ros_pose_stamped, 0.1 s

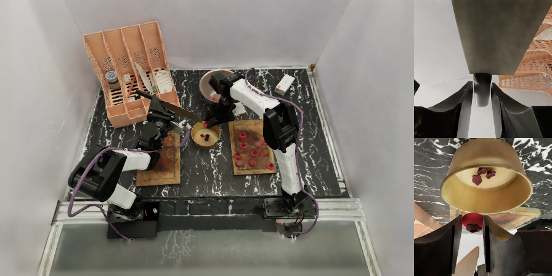R 347 -5 104, -6 22 -97, -97 -25 0, 27. L 381 208 226, 99 -16 4, 9 30 -95, 22. Camera -203 23 971, 48 -1 -88, -4 -100 -1
right_pose: {position: {x: 0.3473, y: -0.0048, z: 0.1036}, orientation: {x: -0.785, y: 0.609, z: 0.090, w: 0.069}}
right_gripper: {position: 0.0266}
left_pose: {position: {x: 0.3806, y: 0.2082, z: 0.2259}, orientation: {x: -0.360, y: 0.590, z: -0.468, w: 0.550}}
left_gripper: {position: 0.0216}

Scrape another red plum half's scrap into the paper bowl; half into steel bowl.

right_pose: {position: {x: 0.3436, y: -0.0016, z: 0.1085}, orientation: {x: -0.784, y: 0.609, z: 0.098, w: 0.072}}
right_gripper: {position: 0.0248}
left_pose: {position: {x: 0.3806, y: 0.2081, z: 0.2257}, orientation: {x: -0.360, y: 0.590, z: -0.468, w: 0.550}}
left_gripper: {position: 0.0000}
